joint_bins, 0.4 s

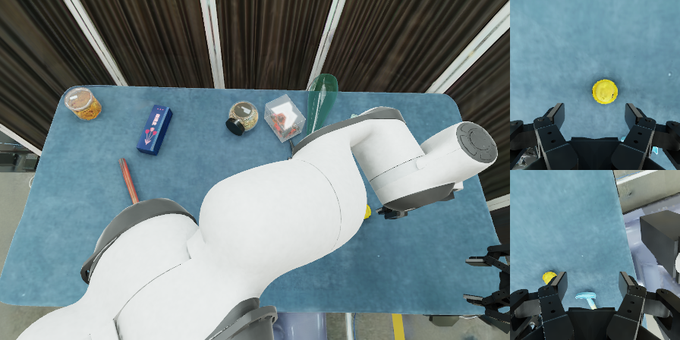R joints -21 -30 -18 -157 6 122 19, 288 -425 232, 6 25 -97, -97 24 0, 60. L joints -30 45 -26 -82 25 122 -23, 481 -300 123, 5 1 -100, -99 -10 -5, 70. Camera 240 13 813, 38 2 -93, 9 -100 2

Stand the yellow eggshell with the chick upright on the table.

128 128 128 128 128 128 128 181 128 127 129 127 127 129 129 210
